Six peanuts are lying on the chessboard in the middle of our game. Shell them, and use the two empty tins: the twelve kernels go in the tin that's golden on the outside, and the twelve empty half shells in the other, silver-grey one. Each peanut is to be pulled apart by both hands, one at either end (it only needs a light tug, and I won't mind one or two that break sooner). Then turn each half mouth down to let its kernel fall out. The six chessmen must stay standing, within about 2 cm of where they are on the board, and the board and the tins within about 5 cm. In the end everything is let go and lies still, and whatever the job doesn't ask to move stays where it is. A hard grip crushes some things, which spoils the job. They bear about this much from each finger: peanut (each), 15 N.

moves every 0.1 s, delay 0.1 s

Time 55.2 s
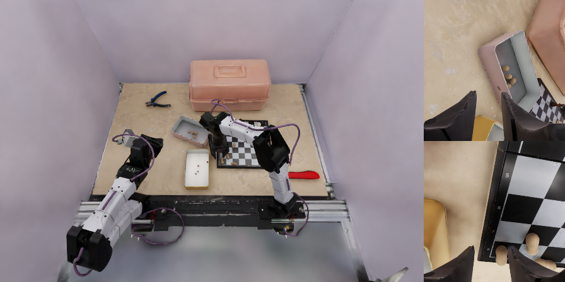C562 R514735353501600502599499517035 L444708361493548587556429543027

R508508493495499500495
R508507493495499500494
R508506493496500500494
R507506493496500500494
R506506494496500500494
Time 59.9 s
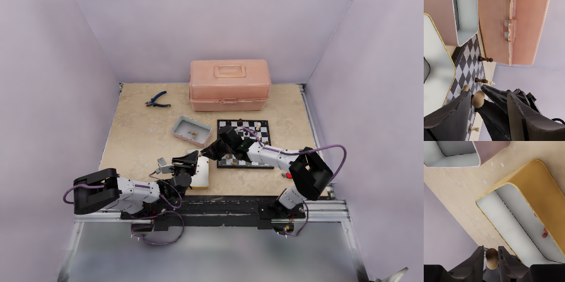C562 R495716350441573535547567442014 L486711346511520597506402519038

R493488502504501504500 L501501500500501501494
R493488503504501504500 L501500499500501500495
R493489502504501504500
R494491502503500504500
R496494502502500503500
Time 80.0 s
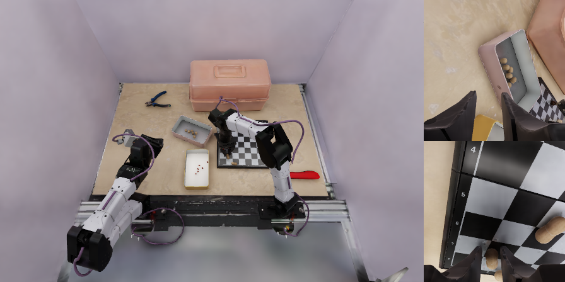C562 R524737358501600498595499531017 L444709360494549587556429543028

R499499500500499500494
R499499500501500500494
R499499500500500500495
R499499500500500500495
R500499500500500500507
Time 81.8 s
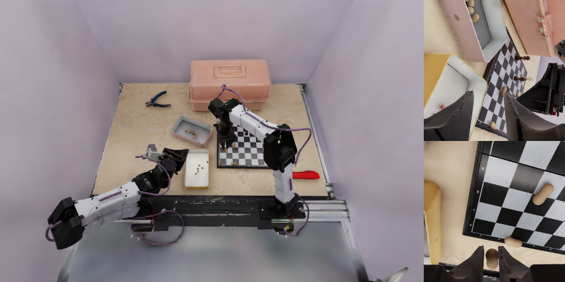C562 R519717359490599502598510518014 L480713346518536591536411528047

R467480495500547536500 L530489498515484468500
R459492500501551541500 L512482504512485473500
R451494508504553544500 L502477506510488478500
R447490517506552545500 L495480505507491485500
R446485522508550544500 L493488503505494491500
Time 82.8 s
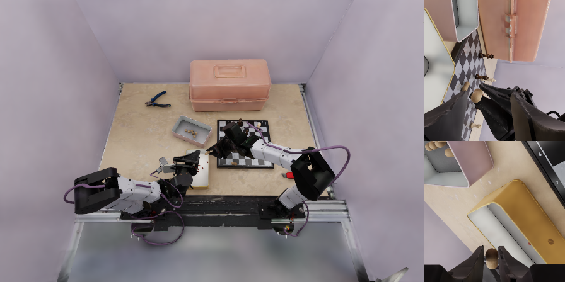C562 R501717354445575537546564438014 L488711346512520597507402519047

R485484504507502507500 L498501500
R485488496506499505500
R486491492505497504500
R487491491505497503500
R487492492505497503500
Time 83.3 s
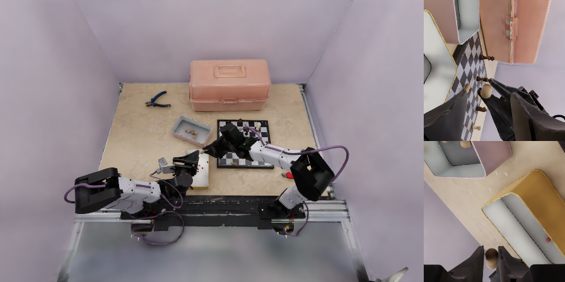C562 R496715352441572537544567440014 L487712346511520597507402519047

R489492494505498503500 L500500500500500500495
R491492496505498503500 L500500500500500500495
R494492500505499503500 L500500500500500500494
R495493502504500502500 L500500500500500500494
R496493502504500502500 L500500500500500500495
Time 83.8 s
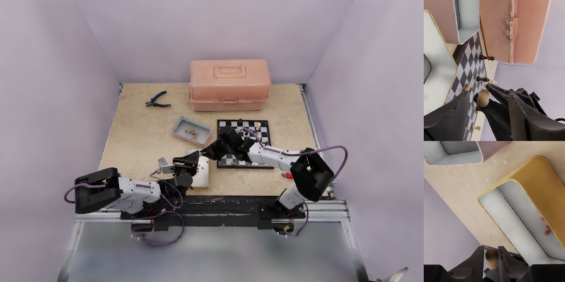C562 R495715350440572536545567441014 L487712346511520597507402519040

R496493502504500502500 L500500500500500500494
R496493502504500502500 L500500500500500500494
R496493502504500502500 L500500500500500500495
R496493502504500502500
R497493503504500502500
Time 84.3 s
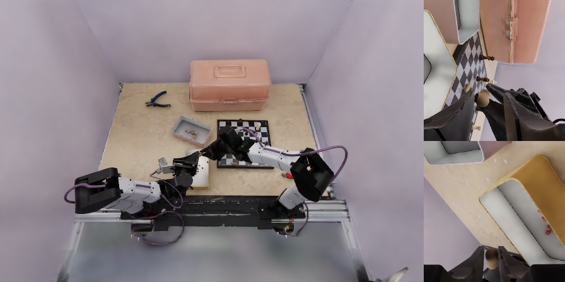C562 R494715350440571536545568442014 L487712346511520597507402519032

R498496502503501502500
R499498502
R500501500
hold
R501502499
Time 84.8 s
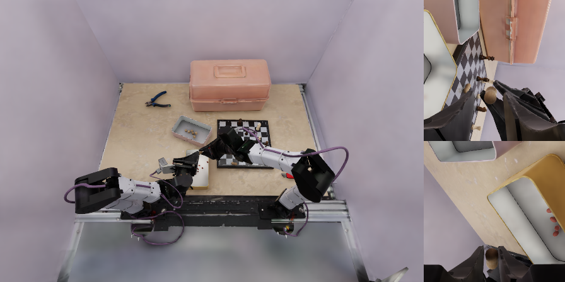C562 R494713351438568539543571444014 L487712346511520597507402519032

R501502499
hold
hold
hold
L500500500500500500495
L500500500500500500495
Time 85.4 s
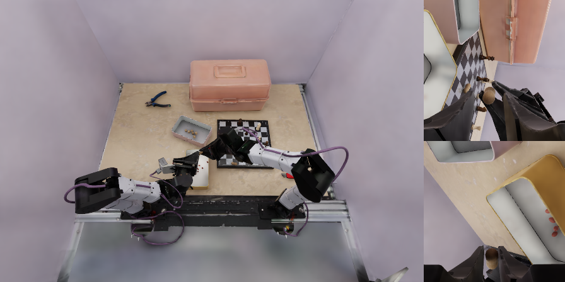C562 R494713351439569539543571444014 L487712346511520597507402519031

L500500500500500500494
L500500500500500500494
L500500500500500500494
L500500500500500500494
L500500500500500500494
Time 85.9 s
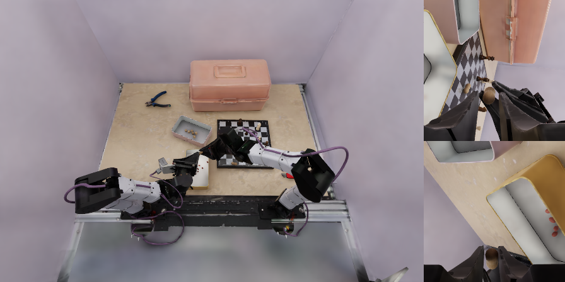C562 R494713351439569539543571444014 L487712346511520597507402519021

L500500500500500500494
L500500500500500500494
L500500500500500500494
L500500500500500500495
hold
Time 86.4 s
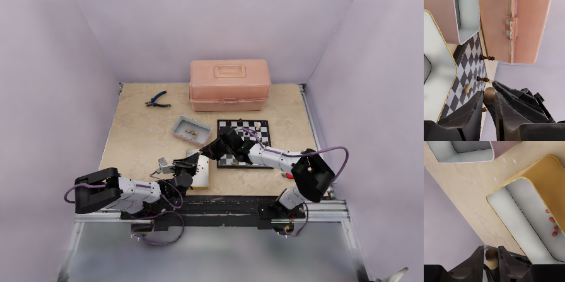C562 R494713351439569539543571444014 L487712346511520597507402519013

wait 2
R501500502 L500500499500500500507
R503500504500501500500 L499500499
R508500509500503500500 L498499498
R512500514500505500500 L497499496
R516500519500506500500 L496499496
R520501525500508499500 L496500496
R522501527500509499500 L496501497500501502500
R521501525500508499500 L497502497499503504500
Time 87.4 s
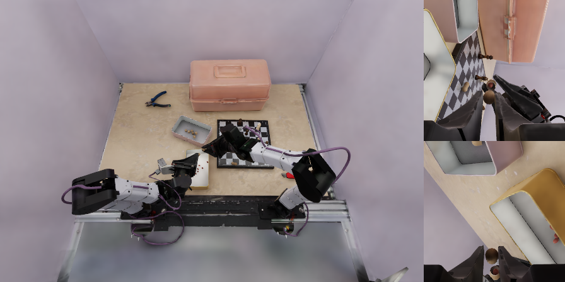C562 R499713357441568543539571441014 L486711345512520597506402519013

R519501523500508499500 L496504496499512515500
R518501522500507499500 L497505494498521525500
R515501517500506499500 L498512490496535541500
R512500514500505500500 L500519487495545553500
R508500510500503500500 L502531482494555565500
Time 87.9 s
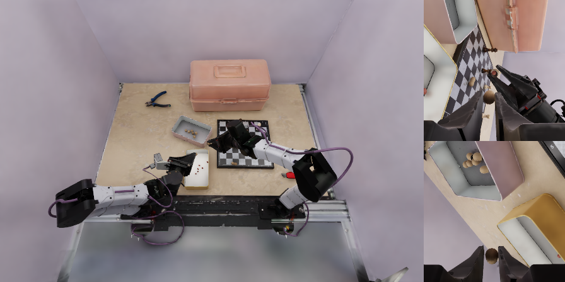C562 R503713362444569547535571439014 L482708345525524594529406516013

R506500508 L507536477492562571500
R504500506 L509537474491564569500
R504500505 L508536471490563564500
R503500505 L506532474492553550500
R503500505 L503525479494543538500
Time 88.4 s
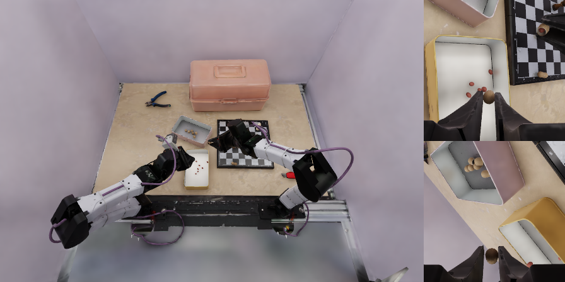C562 R504713363445569548534571438014 L483719342542562566588454487013

R503500505 L501514486497529522500
R502500503 L501502493500518511500
L503489499502511503500
L505481502502507500500
L506472504502505499500
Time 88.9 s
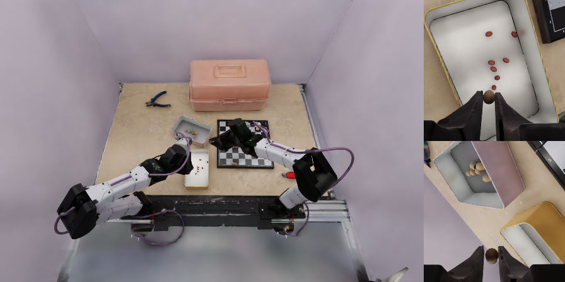C562 R505713364446569548533571438014 L481724337541574553591472469013

L507466506502504498500
R494500494 L503468518502502498500
R488500487 L499474528501500499500
R477500472501499499500 L494483548501498502500
R467500459502498498500 L493490561500498504500
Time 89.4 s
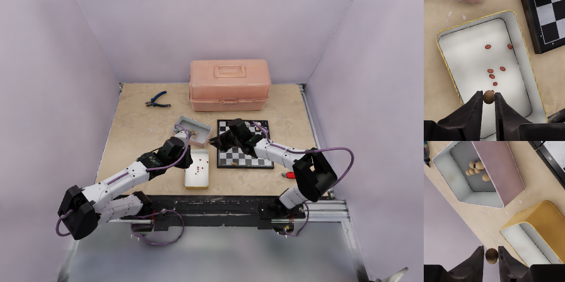C562 R503713362445569548535571438014 L480716344539574555592473472013

R462501449512491494500 L492493574500498504500
R462501448521486490500 L493491583502498503500
R468503457534477484500 L494488587504499503500
R472503466544470480500 L495488589505499502500
R482506483553464477500 L496494582505499502500
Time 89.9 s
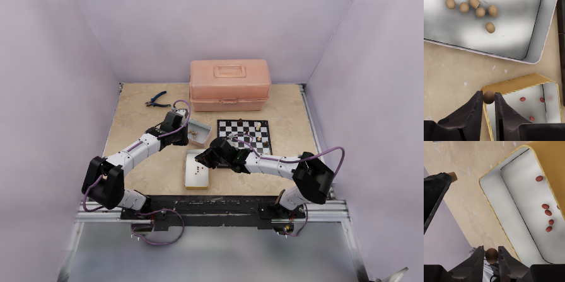C562 R487714339440564547556576468014 L473718374525580555597481484013

R491511494558460474500 L495502575505499502500
R497515502560457472500 L497511554504501501500
R499515505562454471500 L499516540504502501500
R497511503559454473500 L501517525505502499500
R495510500555454475500 L503515520506503498500
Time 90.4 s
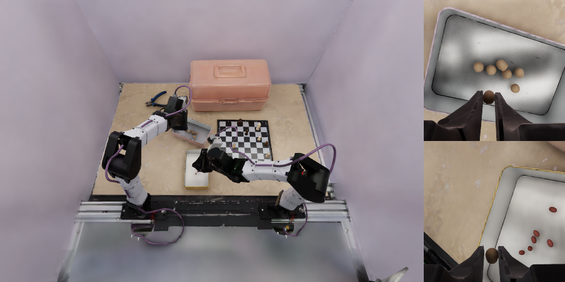C562 R486720338429550550571546554014 L471726391520581555598485487013

R495509499545462480500 L504513517507502498500
R495510498536470484500 L502517513505502498500
R496510498523480490500 L502514510504502498500
R496510498514488495500 L502508510503502498500
R497507497507493498500 L502502510504502498500
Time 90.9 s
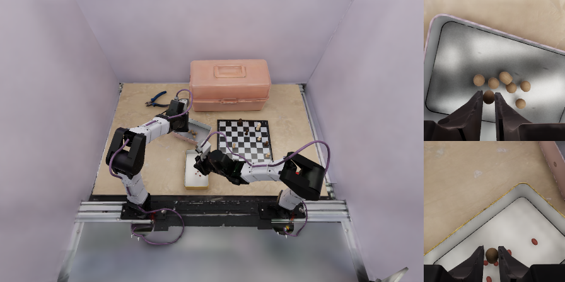C562 R485723338423545545555512582014 L471732392520580556598484487013

R497506497504495499500 L501498510504502498500
R498504496502497500500 L501499509503502499500
R498504496502497500500 L500500507502502499500
R498505496 L500500506502502499500
R499505496 L500500506502502499500
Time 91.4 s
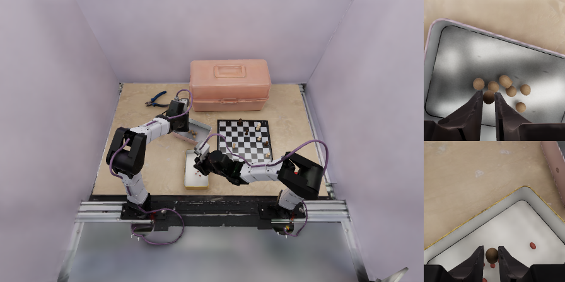C562 R485723339422544545554509584014 L471732394521579558598485486013

R499505496 L501500504
R499503497 L503500502
R498501497 L503500500
R498500498 L502500499
R499500498
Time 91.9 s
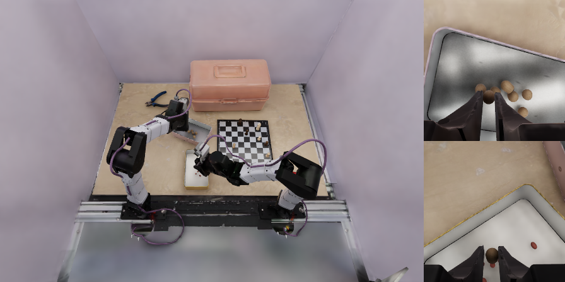C562 R485724338422544544552509585014 L471732395522578559597484485013

hold
hold
hold
L500500500500500500515
L500500500500500500515
L500500500500500500512
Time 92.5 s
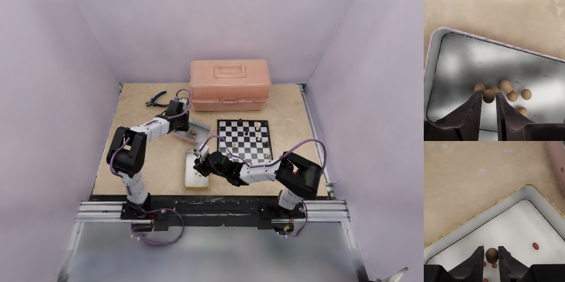C562 R485724338422544544552509585014 L472732395522578559597484484027

hold
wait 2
R500496500 L500493500
R500492500 L500486500
R500483500 L500471500
R500473500 L500455500
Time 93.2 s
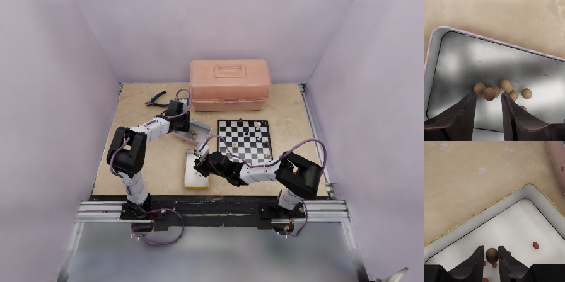C562 R485725337422546543552508585014 L471732394522579557598484485028

R498464502 L501439503
R495456504501501503500 L501429501
R493462517500503502500 L496434494503497497500
R495473529498506500500 L492444486503494496500
R495483551495510497500 L480464469504484489500
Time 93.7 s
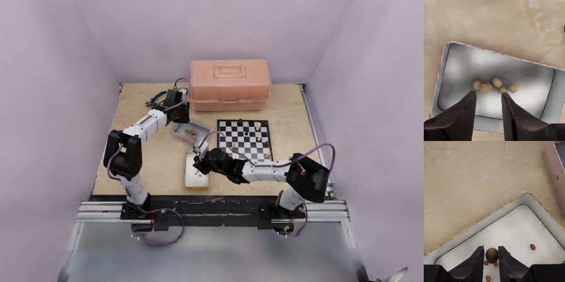C562 R484715338422545543552509585014 L472714396523577560597483484028

R497492568493513494500 L470476459507474482500
R497500582491516492500 L456486446511462474500
R498503585490516491500 L452484448516454469500
R498504583489516491500 L452479455521450466500
R499504581488516491500 L453478460523448465500
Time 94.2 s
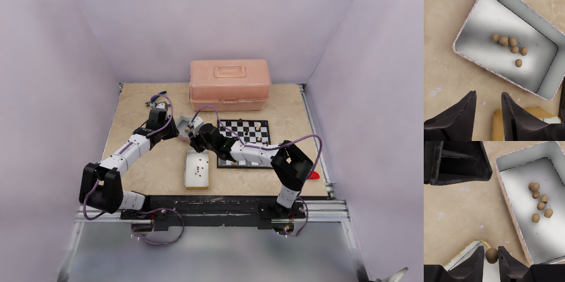C562 R480714369435554554568509573014 L457713371515568572590461518028

R501511572489515491500 L458481469521453468500
R504518563489514492500 L462486474517458472500
R508527542490511493500 L473489488512470480500
R509531527492509494500 L481494496507479487500
R510530513495506496500 L488497501503487493500
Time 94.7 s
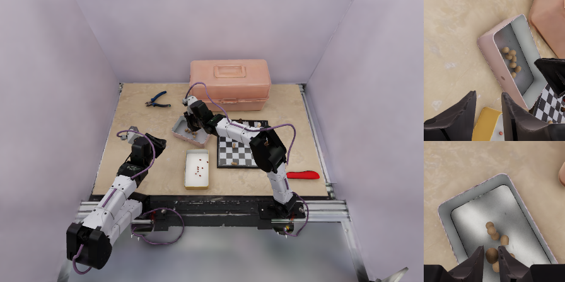C562 R477722391447564555577510563014 L446708360499549587562432539028

R507524510498505499500 L491499502501491496500
R505517510500505501500 L493499502501493497500
R505515510501505501500 L493499502501494498500
R506513510501505501500 L493499502501495499500
R506510510500505501500 L494499501501496499500
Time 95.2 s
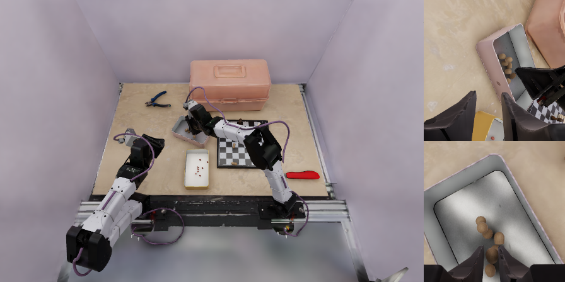C562 R478730391448567554578510562014 L445709360496549587557430542028

R506504510501505501514 L496500501
R505501510501504501513
R506500510501504501510
R507501509500504501500
R507501508500504500500
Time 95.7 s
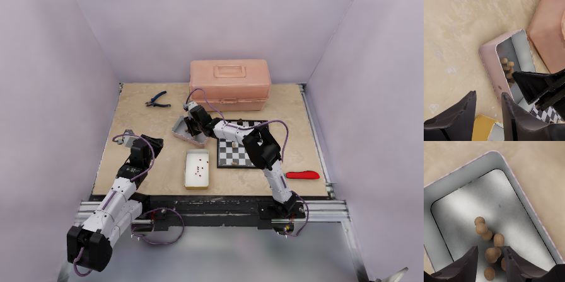C562 R477731391448566554578510562027 L444709360494548587556429543028

R507502508500504500500
R506502506500504500500
R503502504
R502502501
hold
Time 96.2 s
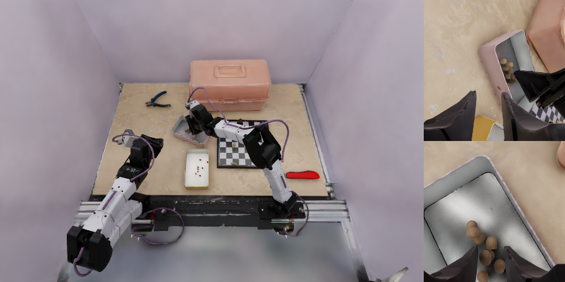C562 R479731394450566556580511559027 L444709361494548587556429543028

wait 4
R500495499
R500488499
R500476499
R500463499
R500452499
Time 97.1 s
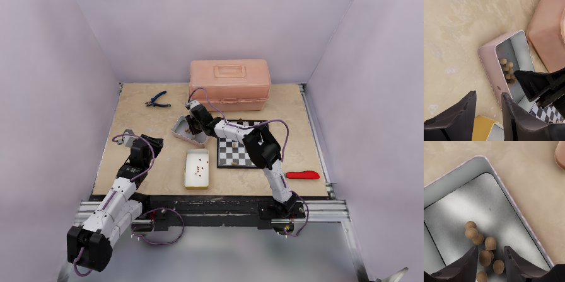C562 R479731393451567556580510559027 L444709361494548587556429543028

R499441500
R507443498498502501500
R515446494495506500500
R536454486487514498500
R553460480481521496500
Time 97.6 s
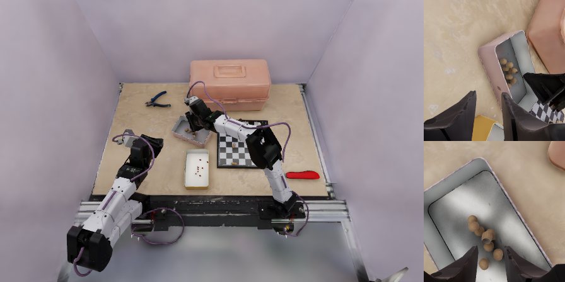C562 R482724392456573552583511554027 L444709361494548587556429543028

R571465473473528494508
R582467468468533492508
R587474463464535490506
R590481456462536489500
R585491452462534489500
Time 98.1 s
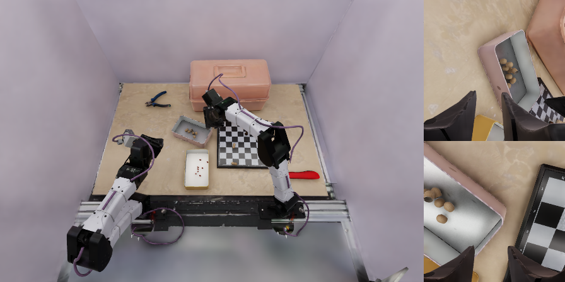C562 R511721387484593533598512513035 L444709361494548587556429543028

R578498450463531490500
R557501456470524494500
R541506462476519496500
R521510468483511498500
R508510475488505499500
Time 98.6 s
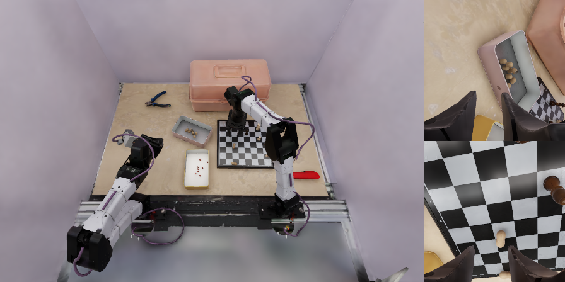C562 R535726378502600505598499478035 L444709361494548587556429543028

R499504482492501501500
R497500486495500502500
R497499488495500502500
R497498489496500501500
R496495490496500502500
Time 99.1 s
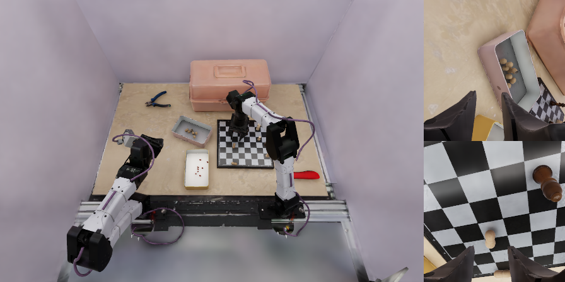C562 R536728375502600501597498477035 L444709361494548587556429543028

R497495491496500502500
R497495491496500501500
R498495491497500501500
R498495493
R499495494
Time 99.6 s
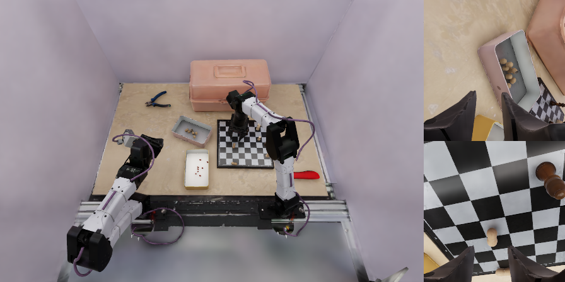C562 R535728375500600499597499476035 L444709361494548587556429543028

R499496495
R499496497
R499496499
R499497500
R500497501
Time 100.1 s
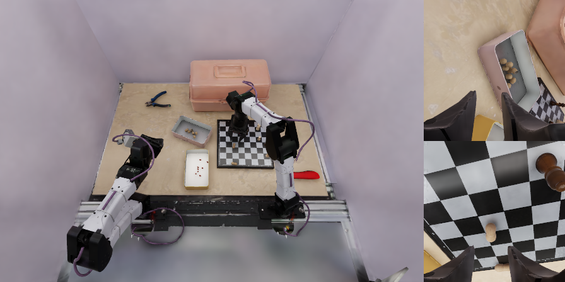C562 R535728373501600497597499476035 L444709361494548587556429543028

R500497502
R500497502
R500497502
R500497502
R500497502
R500497501
R500497501
R500498501
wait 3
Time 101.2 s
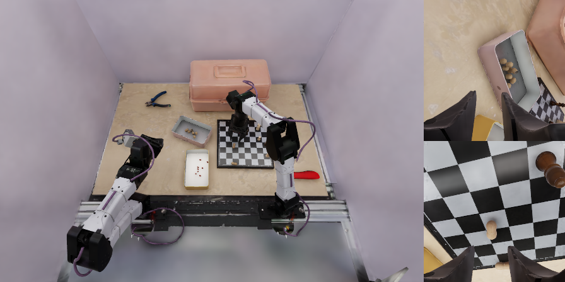C562 R535727373500600499597500476035 L444709361494548587556429543028

hold
R499504501
R499506501
R498511502
R498516502
R498522501
R498527500
R499528500
R498528501
R499525500
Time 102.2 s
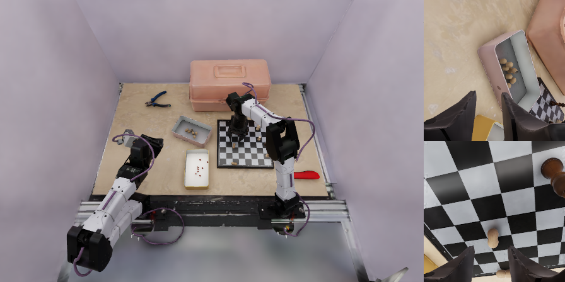C562 R534731374499600500597501476035 L444709361494548587556429543028

R500524498
R501521497497501499500
R502518496497501498500
R501516497497501499495
R501515497497500499495
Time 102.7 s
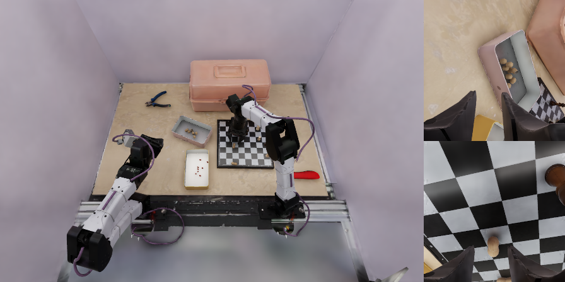C562 R534733373499600500597501476034 L444709361494548587556429543028

R501514497497500499494
R501513498497500499494
R501513497497500499494
R501513497497500499494
R501512497497500499494
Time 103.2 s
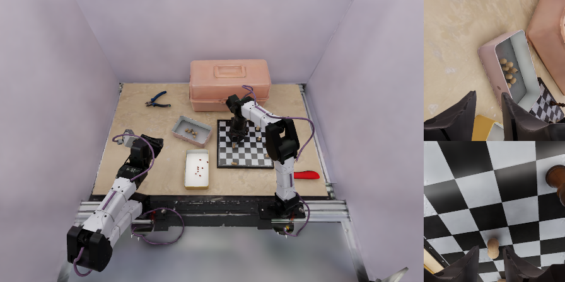C562 R535735373500600499597500476022 L444709361494548587556429543028

R501509498498500499494
R500504499499500499494
R499500500500500500494
R499498501500500500494
R499498501500500500494
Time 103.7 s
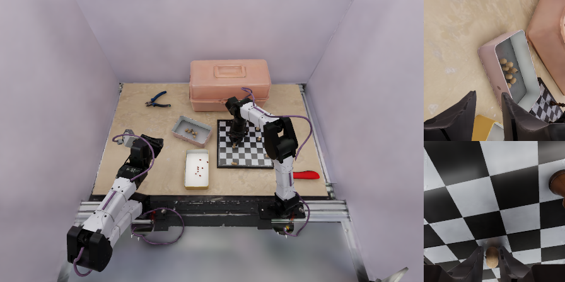C562 R535737372501600498597499476014 L444709361494548587556429543028

R499498501500500500495
R499498501500500500495
R499498501501500500507
R499498502
R499498502
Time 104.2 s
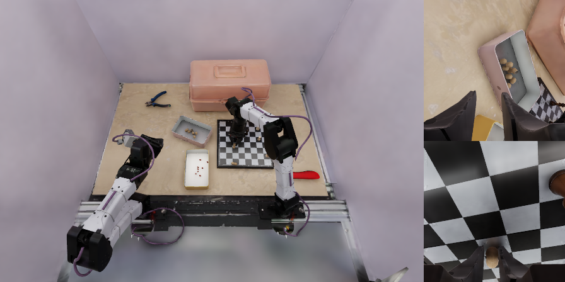C562 R535737372501600498597499476014 L444709361494548587556429543028

R499499501
R500498501
R500498501
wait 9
R500492501 L509499497501500497500
R500485501 L517498494503500494500
R500469501 L536497487506499487500
R500455501 L550496481510498480500
R494445495501504505500 L562493478514495473500
R488439488502508509500 L564490479516490467500
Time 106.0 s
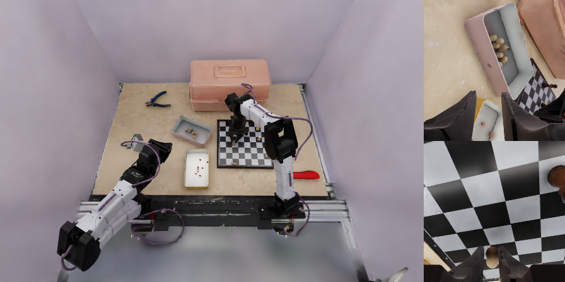C562 R533729375499600500597501476014 L461711353508545589551421535028

R472444477505515520500 L560489483517487464520
R455448471508522530500 L556490487517484463520
R439466466511528539500 L542489494516483465514
R427482469513532546500 L533483498515483467500
R422493480515533548500 L516476504513486471500
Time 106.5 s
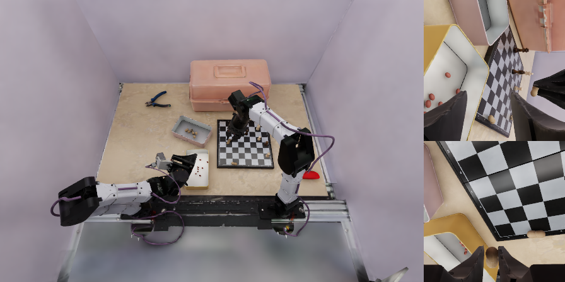C562 R522714361475596514584529455014 L486719344516532593530408526047

R420494491516533549500 L505472506511488476500
R431488504516528543500 L498476506507491483500
R443481512515524538500 L497484503504494489500
R461476518512517528500 L498491501502496494500
R476477518510511519500 L498494500502497496500
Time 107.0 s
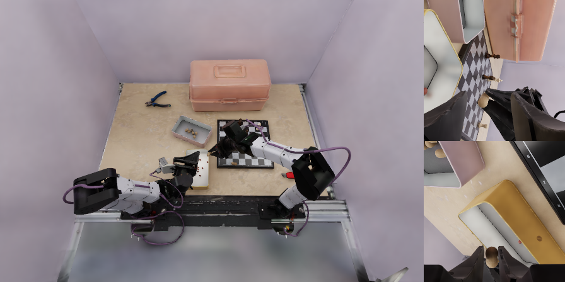C562 R502718353447577535550562439014 L487713346512522597510403521047

R483480511508505512500 L499495500502498497500
R487486502506501508500 L499496499501498498500
R487491494504498505500
R488494490503496504500
R489495490503496503500
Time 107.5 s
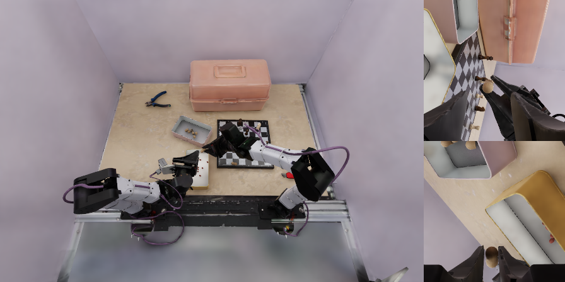C562 R497714353442572539543567440014 L487711346511520597506402519047

R490495490503496503500
R491495492503497503500 L501501500500501501495
R493495494503497503500 L501500500500501500495
R495495498503498503500 L501499500500501500494
R497495500504499503500 L501499500500501500494
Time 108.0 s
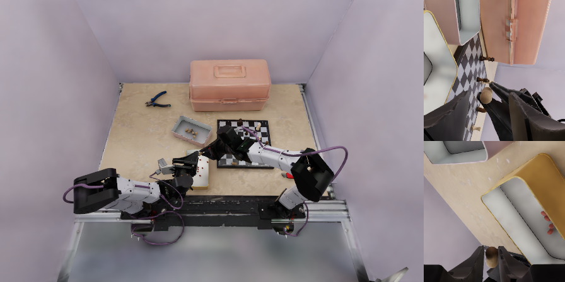C562 R494714350440572536545567442014 L487712345510520597507402519042

R497495501504499503500 L501499500500501500495
R497496501504499503500 L501499500500501500494
R498496501503499503500 L501500500500501500494
R498496501503499503500 L501500500500501500495
R499496500503499502500
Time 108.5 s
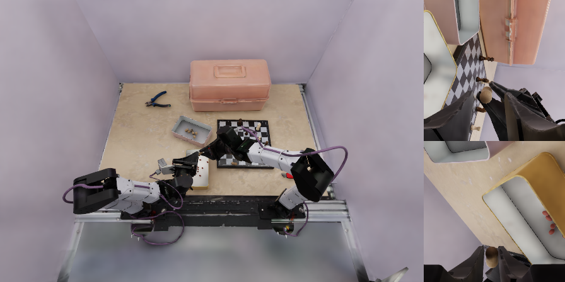C562 R494714350440571537545569442014 L487711345510520597506402519033

R499497500
R499497500
hold
hold
hold
